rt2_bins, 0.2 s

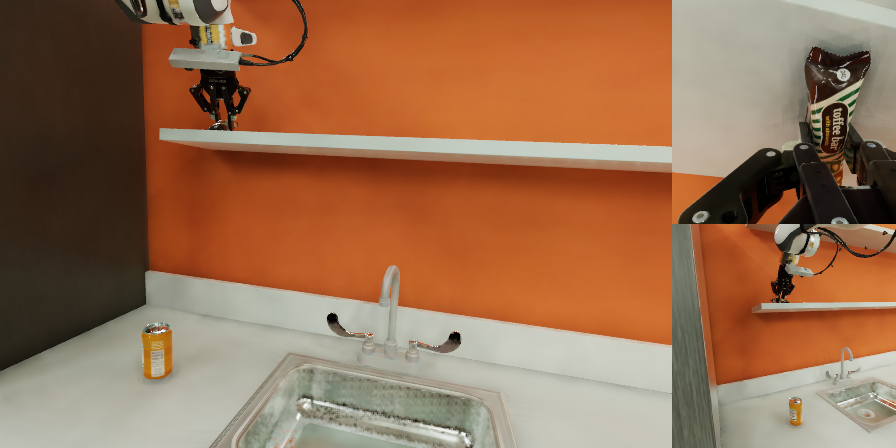R 735 141 532, 42 10 -90, -24 97 0, 25. Camera -87 -352 453, 96 25 -16, 26 -97 5

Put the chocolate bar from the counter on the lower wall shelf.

0 128 128 128 128 128 128 60
